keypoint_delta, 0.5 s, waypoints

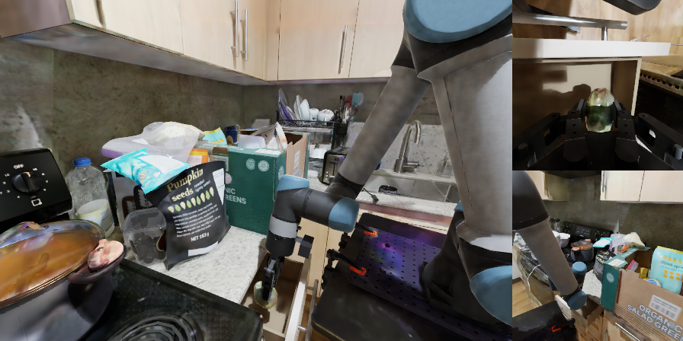R 42 463 416, -20 95 -25, -35 -31 -88, 35. Camera 885, 0 31 95, 100 -1 0

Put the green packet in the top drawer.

R499559493490491471506502511
